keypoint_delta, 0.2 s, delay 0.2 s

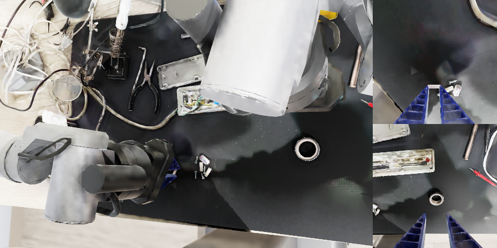R -38 531 84, 0 100 0, 100 0 -3, 31. L -296 648 -17, 1 100 0, 43 -1 90, 18. Camera 696, -38 92 11, 92 38 0

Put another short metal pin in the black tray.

R500500500505500499496500500 L437493504498499492504499504
